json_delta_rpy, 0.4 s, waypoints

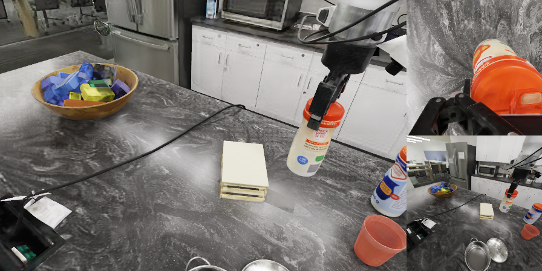R 431 31 230, 3 0 -100, 8 100 0, 77. Camera 387 559 517, 42 -68 -59, -83 -56 5

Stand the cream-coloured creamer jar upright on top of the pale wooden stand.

{"arm": {"position": {"x": 93.7, "y": 19.9, "z": 6.6}, "rotation": {"roll": -0.3, "pitch": 1.6, "yaw": -0.9}, "grip": 0.42}}
